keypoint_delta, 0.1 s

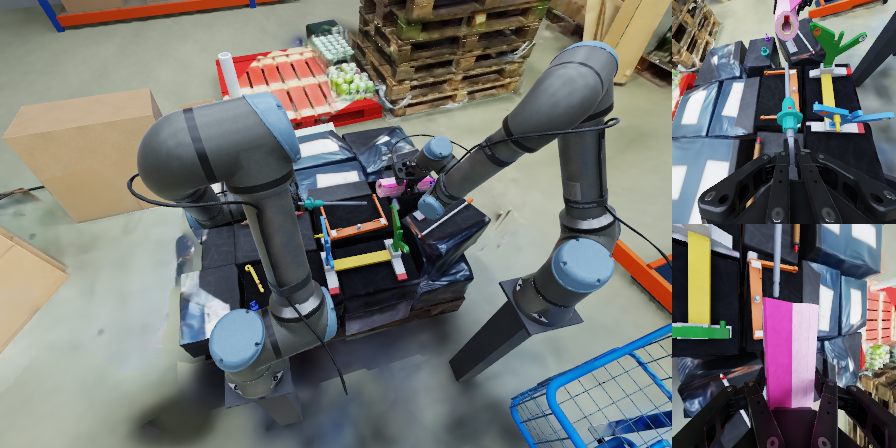R 244 925 894, -21 90 38, -23 -42 88, 69. L -148 889 767, 42 86 28, 29 16 -94, 9. Camera 1146, -1 79 61, 100 1 0

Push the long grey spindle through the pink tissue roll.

R504501501491497502494501494 L502490498498499510503502492
